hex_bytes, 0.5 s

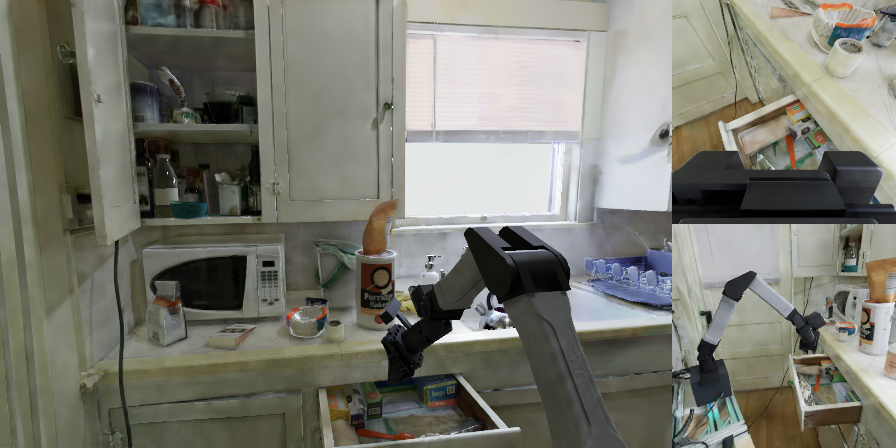R 137 457 744, -67 68 29, 38 -2 93, 33. Camera 449, 0 11 99, 100 1 0

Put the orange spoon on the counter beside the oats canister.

651920A018E17DA741899
